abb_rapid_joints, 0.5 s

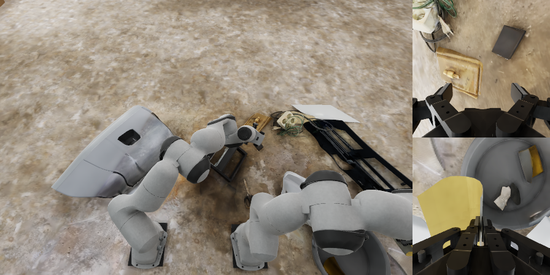R joints -97 5 0 -111 9 114 24, -36 -830 305, 15 1 -99, -18 98 -2, 3. L joints -45 48 3 -88 39 172 -3, 593 -319 108, 53 -32 -79, -67 42 -62, 85. Camera -167 -16 1246, 54 -1 -84, 2 -100 2
T_ROB_R: MoveAbsJ [-97.0,4.5,0.3,-111.3,9.1,114.2,24.1], vmax, fine, tool0;
T_ROB_R: g_MoveTo 3.5;
T_ROB_L: MoveAbsJ [-44.7,48.4,2.7,-87.6,38.8,171.5,-3.4], vmax, fine, tool0;
T_ROB_L: g_MoveTo 84.8;

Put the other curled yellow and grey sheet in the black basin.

T_ROB_R: MoveAbsJ [-100.2,-4.6,-7.1,-121.6,10.8,113.2,22.7], vmax, fine, tool0;
T_ROB_R: g_MoveTo 0.4;
T_ROB_L: g_MoveTo 84.7;
